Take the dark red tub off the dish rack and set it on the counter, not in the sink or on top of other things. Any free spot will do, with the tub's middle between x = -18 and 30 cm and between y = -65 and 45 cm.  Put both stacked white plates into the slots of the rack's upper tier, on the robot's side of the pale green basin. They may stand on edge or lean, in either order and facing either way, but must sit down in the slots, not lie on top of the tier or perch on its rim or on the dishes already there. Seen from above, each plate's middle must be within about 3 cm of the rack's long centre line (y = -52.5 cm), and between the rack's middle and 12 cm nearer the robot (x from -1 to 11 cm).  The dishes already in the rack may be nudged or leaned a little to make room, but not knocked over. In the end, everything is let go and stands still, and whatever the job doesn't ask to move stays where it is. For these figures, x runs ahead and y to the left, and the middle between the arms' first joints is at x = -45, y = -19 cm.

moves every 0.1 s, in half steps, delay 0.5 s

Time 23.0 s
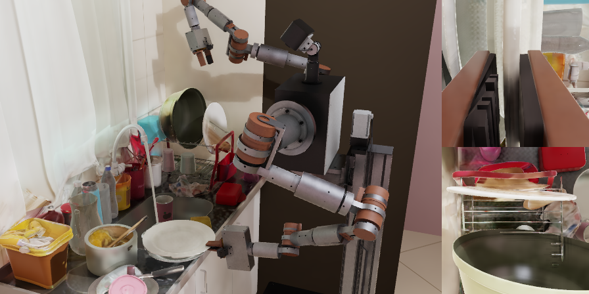C520 R486602797531593483462495408071e521571776 L489721617411516543486401508006e598664542

hold
hold
L508494516499506503495
L515488533498512504495
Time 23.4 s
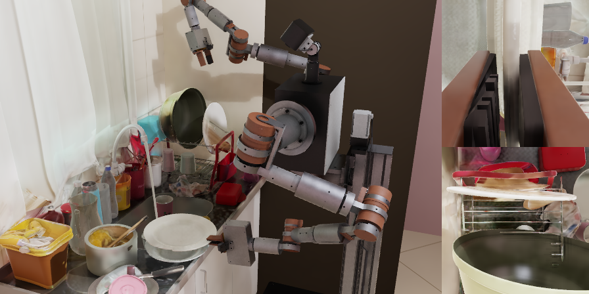C520 R486602797531593483462495408071e521571776 L489719618412516544486401507006e597662539

L530478564497522507495
L541468590498532508495e475518475
L531460601495536515495e467532480
L520454605492538521495
L506450606490540525495
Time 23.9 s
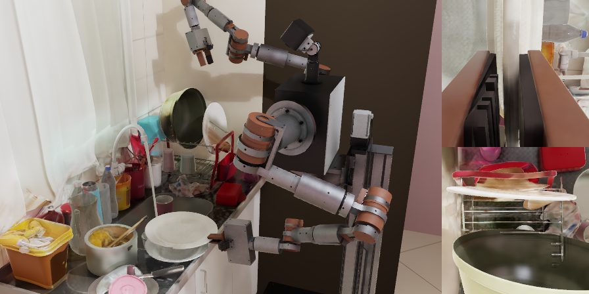C520 R486602797531593483462495408071e521571776 L491717621413515548488401509006e596664537

L495448606488540531495
L487446609485540537495
L485442614488542538495
L476432599486536546495
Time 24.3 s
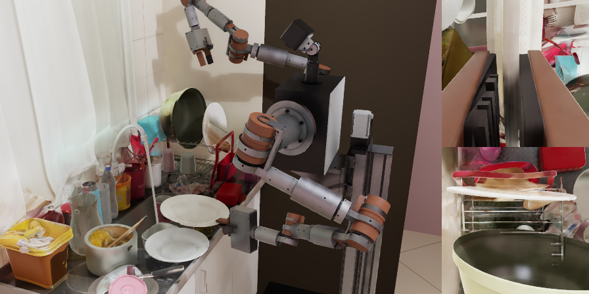C520 R486602797531593483462495408071e521571776 L498709643428509569502401515006e590670535

L468422585486532553495
L461420575483528560495
L458416570485526563495
L459416567484526566496
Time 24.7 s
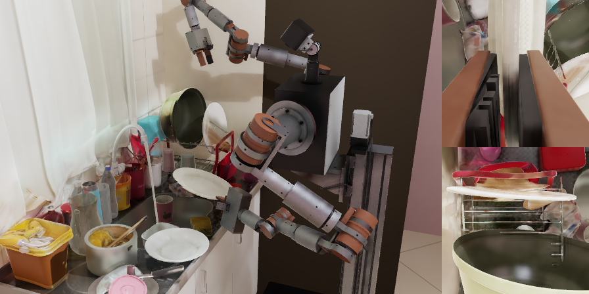C520 R486602797531593483462495408071e521571776 L496699667453502588532407519006e574685541

L460412569485528563496e156432558
L450414563487524559496
L439416558490516553496
L428422551494508544496
